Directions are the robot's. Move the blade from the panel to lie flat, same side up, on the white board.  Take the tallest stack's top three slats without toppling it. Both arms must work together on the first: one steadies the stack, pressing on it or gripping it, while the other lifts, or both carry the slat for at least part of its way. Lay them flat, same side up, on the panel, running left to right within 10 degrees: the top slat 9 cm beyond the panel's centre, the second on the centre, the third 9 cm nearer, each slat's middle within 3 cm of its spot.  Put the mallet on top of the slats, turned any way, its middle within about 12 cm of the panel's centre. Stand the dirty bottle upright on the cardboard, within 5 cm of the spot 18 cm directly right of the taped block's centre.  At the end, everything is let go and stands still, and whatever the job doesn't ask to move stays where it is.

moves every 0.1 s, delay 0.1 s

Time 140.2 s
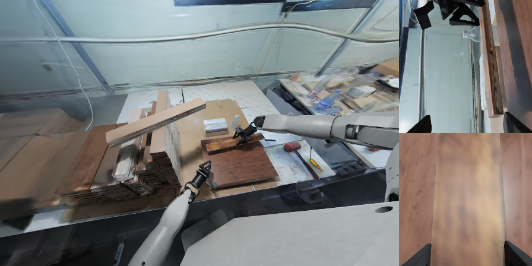C552 R566677367439578487479500598055e652574301 L516665320559500581501600500056e434645181 E475552

R495511496e498509498 L481499473
R494521498501506499490 L478495462499501500500
R499519493499503498490 L481498471
R500514495 L478493463
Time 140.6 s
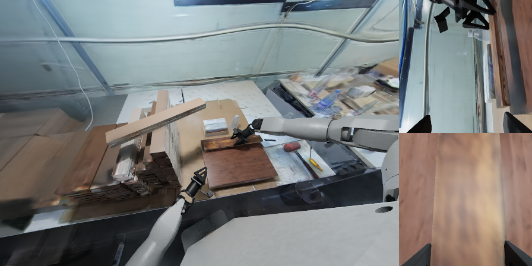C552 R563682367439578491485499599055e651577301 L509663308560499580501600500056e426640171 E475552

R500504498 L482497472
R499502505 L479494463
R499501504 L482497471
R499503502 L479493463
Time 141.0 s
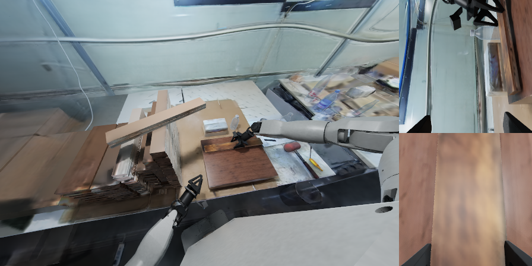C552 R564686366440579490485501599055e650579301 L502660297560499580501600501056e419633161 E475552

L483498474499501501500
R499503500 L480494467
L484498476
L488494478
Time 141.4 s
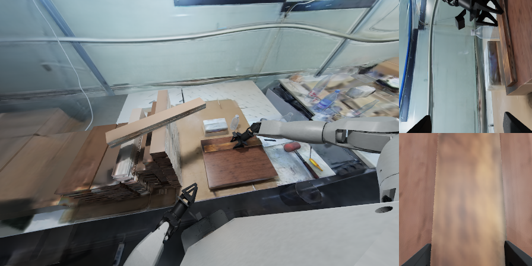C552 R563687366439579490485501599055e649580301 L495658286561499580500600501056e411624153 E475552

L488499479
L493498486
L496499494
L497500500
